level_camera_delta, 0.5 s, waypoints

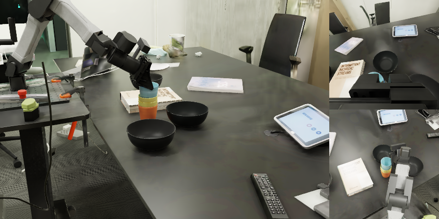R -54 389 1240, 81 51 27, 23 13 -96, 2. Camera 556, 0 36 93, 100 0 0

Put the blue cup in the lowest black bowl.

R568411500497518496498
